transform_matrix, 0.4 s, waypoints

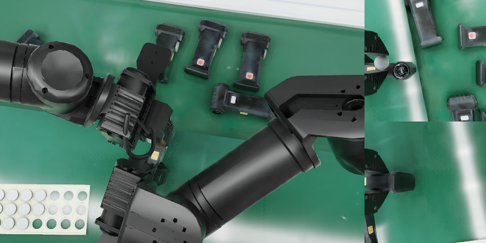R 259 88 66, 34 -7 -94, 21 98 0, 28. L 313 92 110, 1 0 -100, -20 -98 0, 25. Camera 157 6 810, 27 4 -96, 14 -99 0
right matrix: -0.917 0.207 0.340 0.259 0.196 0.978 -0.069 0.088 -0.347 0.003 -0.938 0.066; gripper: 0.028
left matrix: 0.979 -0.204 0.006 0.313 -0.204 -0.979 0.002 0.092 0.005 -0.003 -1.000 0.110; gripper: 0.025

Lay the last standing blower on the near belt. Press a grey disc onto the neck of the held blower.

right matrix: -0.917 0.208 0.340 0.258 0.196 0.978 -0.070 0.089 -0.347 0.003 -0.938 0.066; gripper: 0.000
left matrix: 0.977 -0.213 0.003 0.308 -0.213 -0.977 0.000 0.078 0.003 0.000 -1.000 0.108; gripper: 0.019
